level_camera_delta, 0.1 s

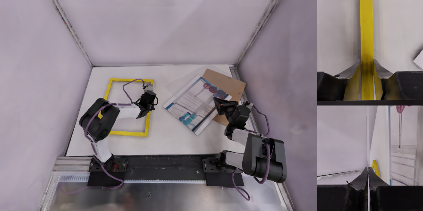R 317 713 460, -8 21 97, 11 97 -20, 1. L -81 828 502, 7 65 76, 100 -2 -7, 21. Camera 856, -2 86 51, 100 3 0

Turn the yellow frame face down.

R500500500500500500499 L482413505500499473479
